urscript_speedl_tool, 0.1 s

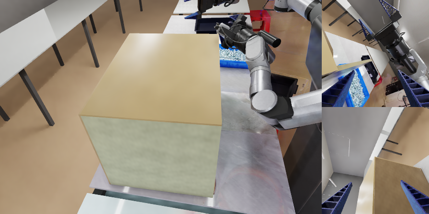R 96 389 1203, -95 13 -28, 3 93 36, 102. L 272 435 1052, -29 0 96, 48 -87 14, 90. Camera 848, -6 66 75, 100 8 0

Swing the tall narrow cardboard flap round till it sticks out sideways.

speedl(in_tool([0.000, 0.000, 0.000, 0.00, 0.00, 0.00]), a=5) # right
rq_move(0) # right
speedl(in_tool([0.019, -0.007, 0.030, 0.05, 0.09, -0.08]), a=5) # left
rq_move(31) # left
